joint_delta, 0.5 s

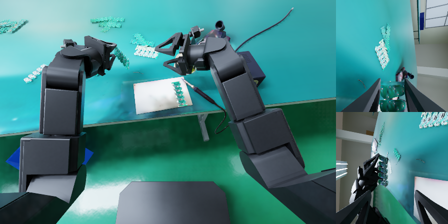R joints -29 4 22 -89 -82 -26 60, 611 42 133, 30 91 -29, 11 -33 -94, 67. L joints 22 -14 -2 102 82 49 -34, 661 216 118, 85 -35 -38, 29 -30 91, 36. Torso joints 100. Base. Camera 219 26 460, 50 0 -87, 0 -100 0

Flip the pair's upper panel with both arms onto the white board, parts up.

R526451461553437558494501 L442575534506552344520494 B500500500
